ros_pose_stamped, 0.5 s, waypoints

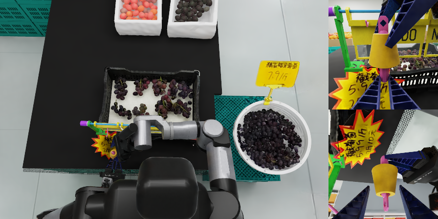R 219 210 247, -15 47 -87, -96 -29 1, 56. L 210 211 179, 99 -10 9, -10 -100 1, 15. Camera 79 -8 1394, 29 -1 -96, 1 -100 2
right_pose: {position: {x: 0.2186, y: 0.2101, z: 0.2473}, orientation: {x: -0.775, y: 0.579, z: 0.207, w: 0.148}}
right_gripper: {position: 0.0556}
left_pose: {position: {x: 0.2097, y: 0.2109, z: 0.1791}, orientation: {x: 0.676, y: -0.031, z: 0.736, w: 0.038}}
left_gripper: {position: 0.0154}

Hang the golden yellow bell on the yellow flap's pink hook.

right_pose: {position: {x: 0.2226, y: 0.1928, z: 0.2765}, orientation: {x: -0.774, y: 0.579, z: 0.209, w: 0.148}}
right_gripper: {position: 0.0566}
left_pose: {position: {x: 0.2097, y: 0.2109, z: 0.1792}, orientation: {x: 0.676, y: -0.031, z: 0.736, w: 0.038}}
left_gripper: {position: 0.0000}
